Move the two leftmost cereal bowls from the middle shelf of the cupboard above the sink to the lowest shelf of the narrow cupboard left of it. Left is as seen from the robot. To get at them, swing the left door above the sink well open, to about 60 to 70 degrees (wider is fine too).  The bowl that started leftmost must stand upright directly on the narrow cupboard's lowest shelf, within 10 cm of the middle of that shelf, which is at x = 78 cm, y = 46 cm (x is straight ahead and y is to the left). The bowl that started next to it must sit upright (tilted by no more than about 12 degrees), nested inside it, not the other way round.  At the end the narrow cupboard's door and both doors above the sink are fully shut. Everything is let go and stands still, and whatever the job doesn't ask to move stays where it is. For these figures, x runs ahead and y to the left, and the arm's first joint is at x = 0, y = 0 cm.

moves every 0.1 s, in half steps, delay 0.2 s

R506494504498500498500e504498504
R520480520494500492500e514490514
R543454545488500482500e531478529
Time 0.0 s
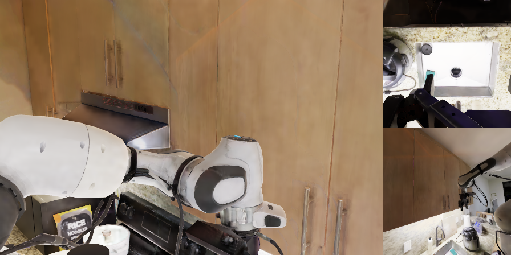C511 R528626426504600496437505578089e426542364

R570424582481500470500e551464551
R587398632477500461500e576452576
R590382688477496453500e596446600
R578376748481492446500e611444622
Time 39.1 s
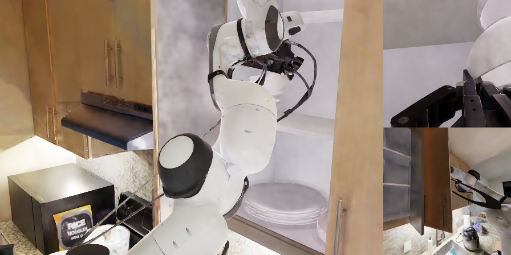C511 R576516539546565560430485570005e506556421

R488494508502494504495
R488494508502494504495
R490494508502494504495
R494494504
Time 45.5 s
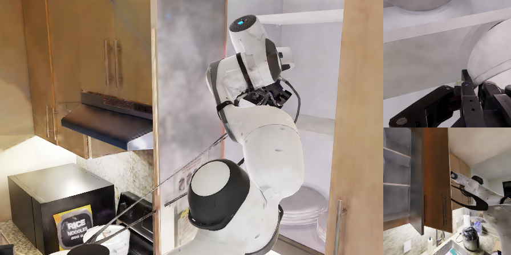C511 R569539540542568561436474573008e520564404

R496506500498498500492
R496506500
R496504500
R496504500
R496504500
R498492498
R500480498
R508464490
R516448482
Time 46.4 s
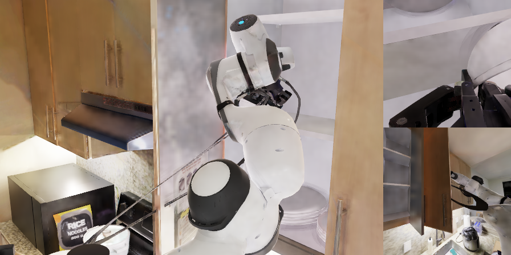C511 R569539540541568561436474572008e520564404

R537432465
R555416449
R549416461506504498492
R535424473508504496492
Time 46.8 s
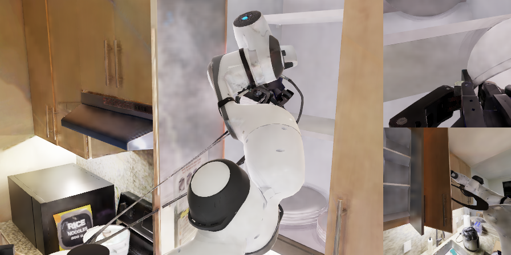C511 R570539537539571559435476572008e520564404

R522434490508506496492
R512440498508506494492
R510438500508506494492
R510438500508506494492
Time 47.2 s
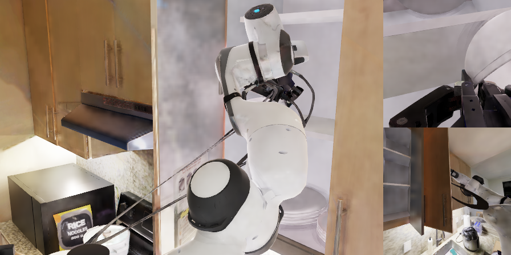C511 R574536532538572559435475572008e519563404

R510442500508504496492
R514454500508504496492
R518472500506504498492
R522490500
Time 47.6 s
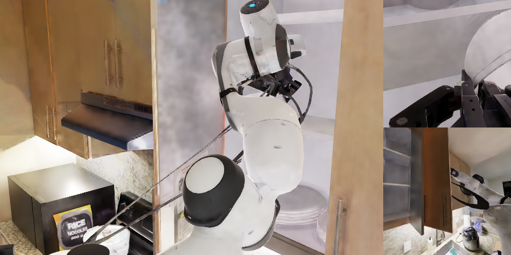C511 R572531532540570559435476572008e518561405

R518504502
R512510506
R504508506
R496506506
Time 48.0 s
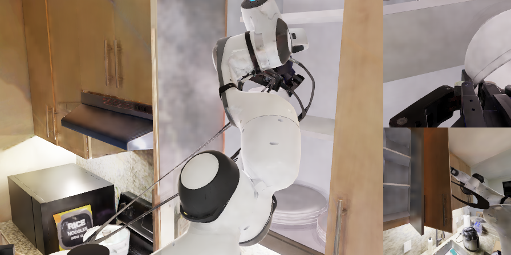C511 R575528532541569560436475573008e516560405

R494502504
R496502502
hold
hold
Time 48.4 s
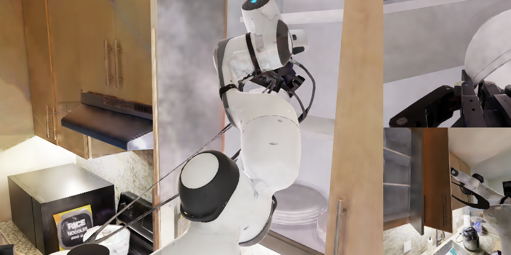C511 R575528532541569560436475573008e516560406

hold
R498496492502500502492e504502492
R495476470504500506492e502498484
R489446436508502510492e497490470
R480412394510502514492e491478452
R465384349510504518492e483468434
R446362313510502520492e470458421
